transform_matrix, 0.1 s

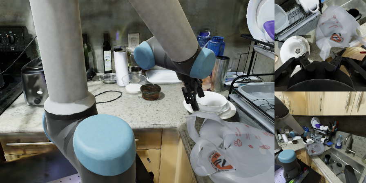R 291 -323 148, -14 -40 -91, -83 54 -11, 85. Camera -326 -21 511, 89 -11 -44, -13 -99 0
matrix: -0.537 -0.832 -0.141 0.291 -0.738 0.544 -0.400 -0.323 0.409 -0.110 -0.906 0.148; gripper: 0.085

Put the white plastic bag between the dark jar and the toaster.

matrix: -0.529 -0.837 -0.137 0.285 -0.744 0.535 -0.401 -0.332 0.409 -0.110 -0.906 0.136
